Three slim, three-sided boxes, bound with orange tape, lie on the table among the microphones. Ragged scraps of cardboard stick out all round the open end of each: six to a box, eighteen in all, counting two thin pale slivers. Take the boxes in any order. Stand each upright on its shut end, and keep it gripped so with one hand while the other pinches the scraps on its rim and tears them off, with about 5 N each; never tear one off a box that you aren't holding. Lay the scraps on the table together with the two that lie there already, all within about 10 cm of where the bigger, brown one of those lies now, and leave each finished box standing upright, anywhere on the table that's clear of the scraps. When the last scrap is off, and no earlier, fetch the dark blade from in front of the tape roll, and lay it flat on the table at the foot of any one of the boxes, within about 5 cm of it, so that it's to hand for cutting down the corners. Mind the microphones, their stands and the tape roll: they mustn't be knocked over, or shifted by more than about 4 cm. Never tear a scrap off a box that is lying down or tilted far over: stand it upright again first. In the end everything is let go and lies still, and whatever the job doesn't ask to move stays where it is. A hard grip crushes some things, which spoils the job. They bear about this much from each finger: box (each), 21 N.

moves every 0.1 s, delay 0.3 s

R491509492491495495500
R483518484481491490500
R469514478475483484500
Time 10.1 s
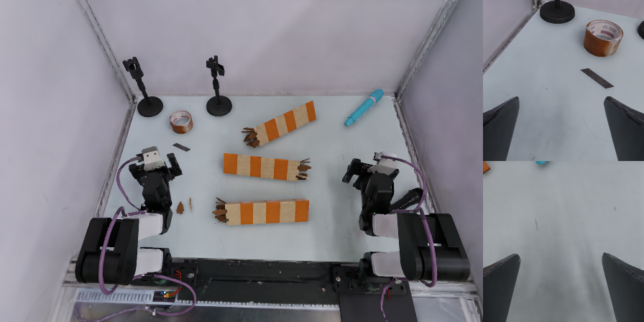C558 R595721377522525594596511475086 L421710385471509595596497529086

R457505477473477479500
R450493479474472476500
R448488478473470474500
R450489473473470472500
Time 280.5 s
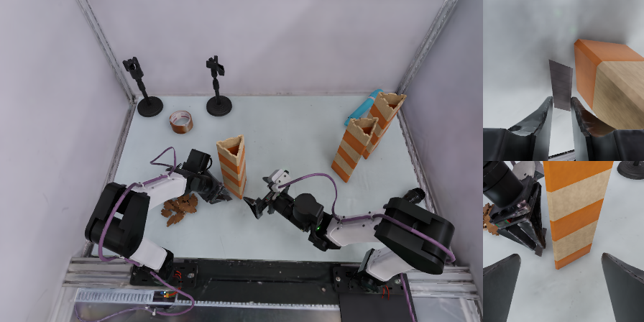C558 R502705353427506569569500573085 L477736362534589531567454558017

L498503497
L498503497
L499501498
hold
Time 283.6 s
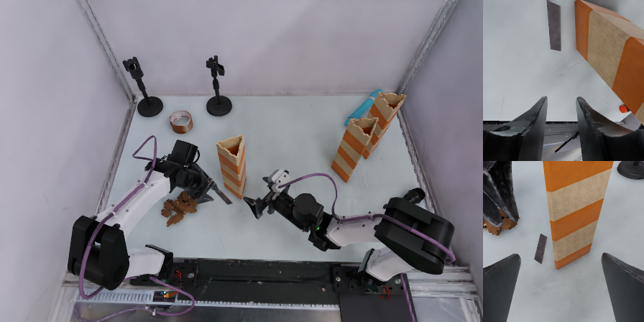C558 R502705353427506569569500573085 L470717355532590529568457560028

hold
hold
hold
hold
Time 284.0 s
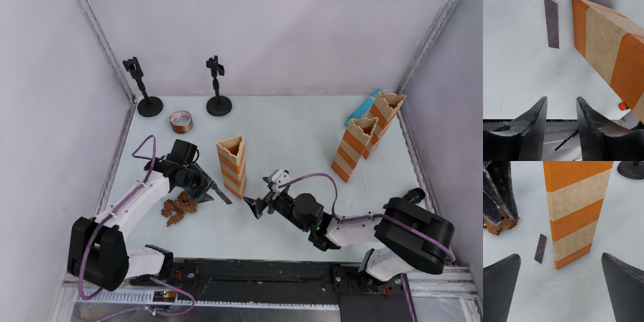C558 R502705353427506569569500573085 L470716355533590529568457559028

hold
hold
hold
hold
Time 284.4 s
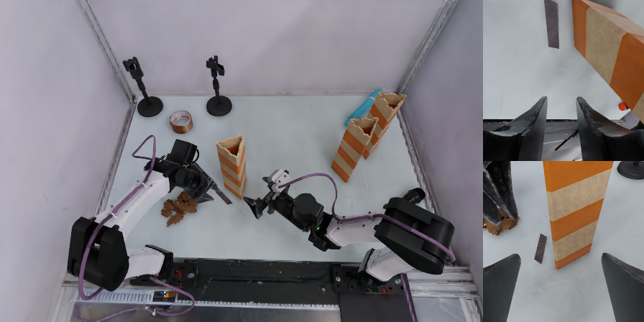C558 R502705353427506569569500573085 L470716355533590529568457559028

hold
hold
hold
hold
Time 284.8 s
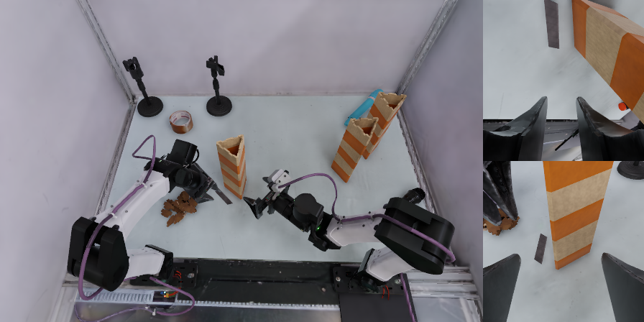C558 R502705353427506569569500573085 L470716355533590529568457559028

hold
hold
hold
hold
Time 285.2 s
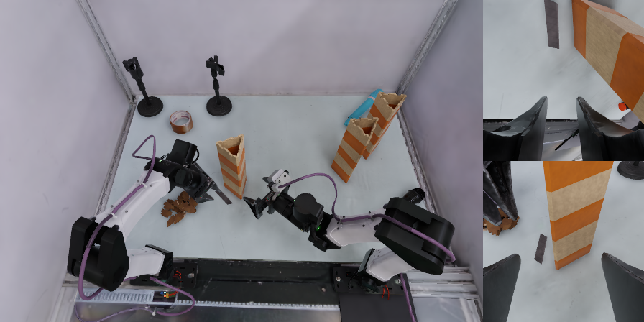C558 R502705353427506569569500573085 L470716355533590529568457559028

done
